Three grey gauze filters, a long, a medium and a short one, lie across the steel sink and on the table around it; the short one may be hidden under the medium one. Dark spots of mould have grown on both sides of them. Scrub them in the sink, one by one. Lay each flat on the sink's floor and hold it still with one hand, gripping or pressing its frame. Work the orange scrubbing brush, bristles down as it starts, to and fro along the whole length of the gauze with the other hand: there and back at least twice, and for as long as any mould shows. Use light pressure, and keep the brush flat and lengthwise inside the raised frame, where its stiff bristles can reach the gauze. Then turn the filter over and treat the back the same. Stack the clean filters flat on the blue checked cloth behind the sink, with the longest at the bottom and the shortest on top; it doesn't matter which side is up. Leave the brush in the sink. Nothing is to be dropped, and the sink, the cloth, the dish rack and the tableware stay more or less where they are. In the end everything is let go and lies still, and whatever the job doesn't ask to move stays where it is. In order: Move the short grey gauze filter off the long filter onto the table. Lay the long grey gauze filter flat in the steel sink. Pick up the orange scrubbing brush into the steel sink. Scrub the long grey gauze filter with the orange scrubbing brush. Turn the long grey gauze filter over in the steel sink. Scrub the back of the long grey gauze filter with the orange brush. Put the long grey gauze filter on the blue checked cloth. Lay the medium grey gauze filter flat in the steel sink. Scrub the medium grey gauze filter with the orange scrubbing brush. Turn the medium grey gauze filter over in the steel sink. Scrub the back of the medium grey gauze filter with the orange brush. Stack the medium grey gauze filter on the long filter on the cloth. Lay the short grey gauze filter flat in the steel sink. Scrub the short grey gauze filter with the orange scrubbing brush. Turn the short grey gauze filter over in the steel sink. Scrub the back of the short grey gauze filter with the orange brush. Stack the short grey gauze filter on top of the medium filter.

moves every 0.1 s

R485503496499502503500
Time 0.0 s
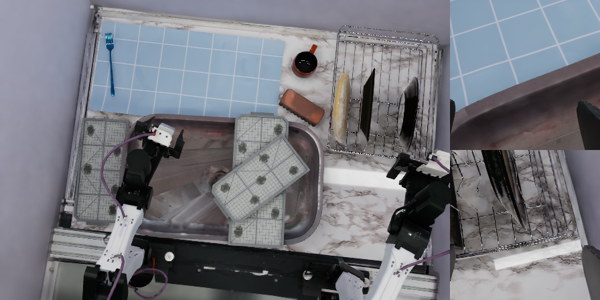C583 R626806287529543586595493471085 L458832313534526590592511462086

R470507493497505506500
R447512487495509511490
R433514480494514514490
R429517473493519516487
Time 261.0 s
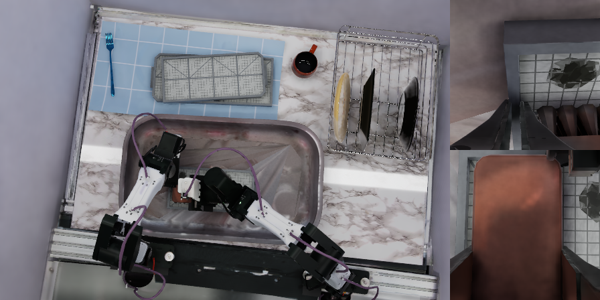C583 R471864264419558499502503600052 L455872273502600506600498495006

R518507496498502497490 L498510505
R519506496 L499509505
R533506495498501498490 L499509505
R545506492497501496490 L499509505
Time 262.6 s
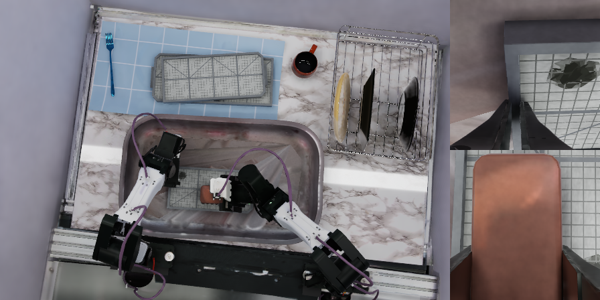C583 R491864264418557498501505600053 L455872273502600506600498495007

R479503532499501496490 L498509505
R475504529500501496490 L499509505
R473503524500502496490 L499510505
R471503516501502496490 L499509505
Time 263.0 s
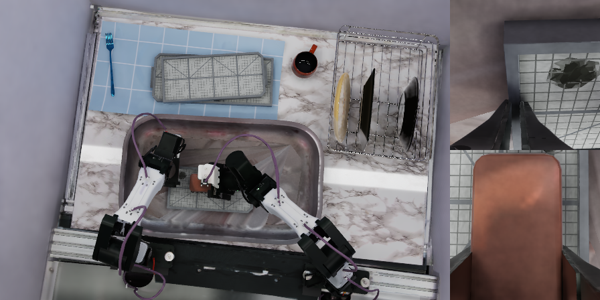C583 R484864272418557498501506600052 L455872273502600506600498495007

R468502509501502496490 L499510505
R470501504500502497490 L499509505
R472503501499502497490 L499509505
R495505498498502497490 L499509505
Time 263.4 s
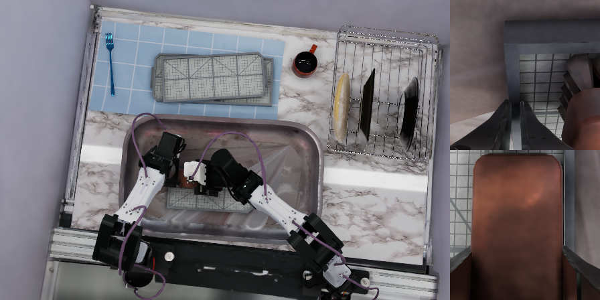C583 R474865275419558500502503600052 L455872273502600507600498495007

R516507497498502497490 L499509505
R533507495497501498490 L499509505
R545506494497501497490 L499509505
R553506492496501495490 L499509505
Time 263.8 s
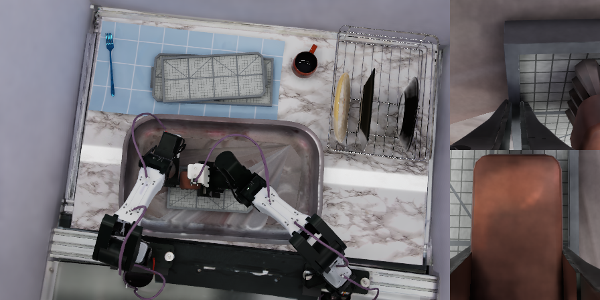C583 R478865274417555500501502600052 L455872273502600507600498495007

R557505495496501495490 L499509505
R556505495497501494490 L499509505
R553505494496501494490 L499509505
R544505494496501494490 L499509505
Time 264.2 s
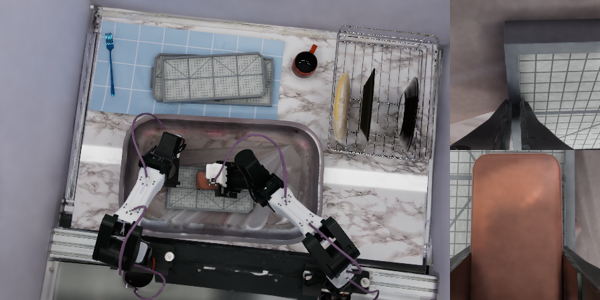C583 R490865274417556500502502600053 L455872273502600507600498495007

R527503489496501495490 L499509505
R513502486496501495490 L499509505
R505501485496501495490 L499509505
R503501485496501495490 L499509505
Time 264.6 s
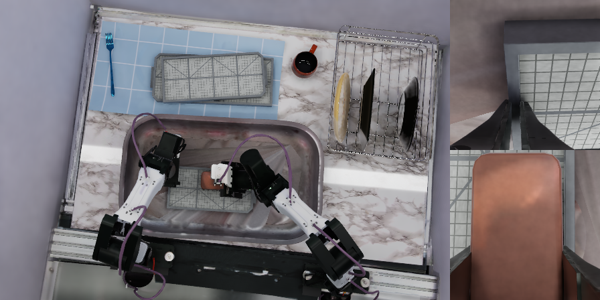C583 R493865274417556500502502600052 L455872273502600507600498495007

R501500485496502495490 L499509505
R499500484496502495490 L499509505
R497499482496501496490 L499509505
R496499481496500496490 L499509505
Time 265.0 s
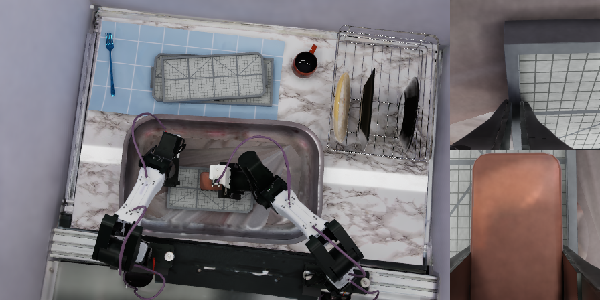C583 R492865274418557502503502600053 L455872273502600507600498495006

R496500482496500497490 L499509505
R498500483496500497490 L499509505
R500500486496500497490 L499509505
R502499488496500498490 L499509505
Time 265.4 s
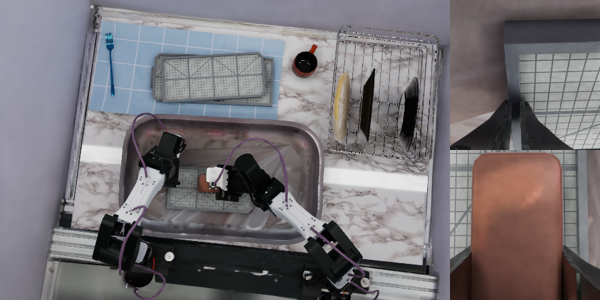C583 R490865272419558502503502600052 L455872273502600507600498495006

R503500488496500498490 L499509505
R500500500500500500490 L499509505
L499509505
L499509505
L499509505
L499509505
L499509505
L499509505
L499509505
L499510505
L499509505
L499509505
L499509505
L499505505501499501522
L499501505501499501522
L499499505501499500520
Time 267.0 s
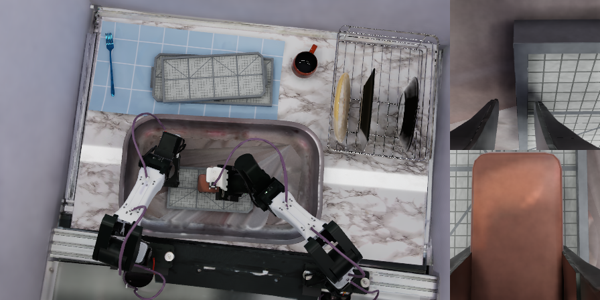C583 R490865272419558502503502600052 L454872273499600507600501495026

L503497505
R500485500 L503492505
R500470500 L503486505
R502454502 L503472505
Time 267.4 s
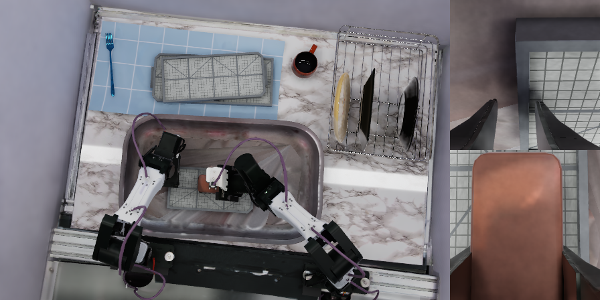C583 R491864271420559500503504600052 L454871272499600506600501495027

R503439504 L504458506502499498500
R509436516503500502490 L505453505504501497500
R516439525504500503490 L505454502504502496500
R533458538503500503490 L510468493505510494500
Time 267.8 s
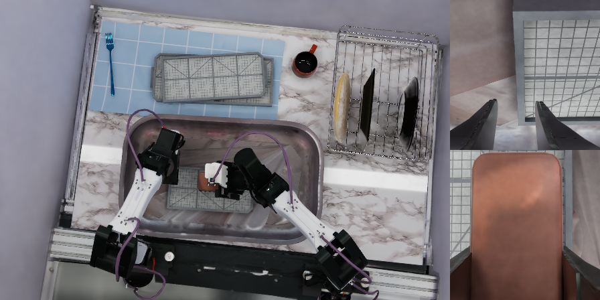C583 R492852274420560500503504600052 L454860274500600510600500495027

R548474549501500502490 L516479488505518492500
R556484555 L524488484508528488500
R555491556500497501490 L528495481510534486500
R543504542500495501490 L531499481513538484500
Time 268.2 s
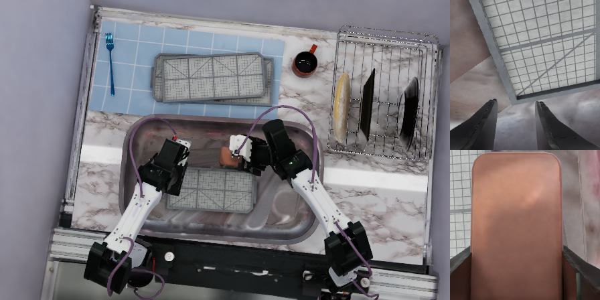C583 R509848293421561505509504599052 L459857268511599513595493470027

R532512529499493502490 L535498486515540482500
R519523513500493503490 L537497490516541480505
R509528508501494504490 L539496492517541479505
R502527505503495504490 L540497491517541479505
